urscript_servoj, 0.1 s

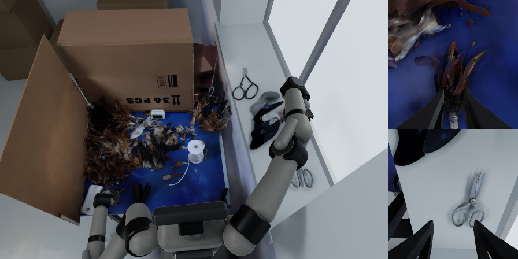R joints -105 39 -115 -41 61 70 -70, 386 -465 415, -9 0 -100, 4 -100 0, 43. L joints 42 51 31 -128 17 58 -33, 283 397 15, 33 -8 -94, -27 -96 -1, 21. Camera -136 -5 1282, 53 -4 -85, -9 -100 -1
servoj([-1.8283, 0.6732, -2.0095, -0.7144, 1.0563, 1.2279, -1.2167]) # right
rq_move(132) # right
servoj([0.7348, 0.8844, 0.5363, -2.2360, 0.2938, 1.0137, -0.5758]) # left
rq_move(195) # left

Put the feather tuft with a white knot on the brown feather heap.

rq_move(129) # right
servoj([0.7356, 0.8860, 0.5453, -2.2450, 0.2988, 1.0211, -0.5820]) # left
rq_move(255) # left
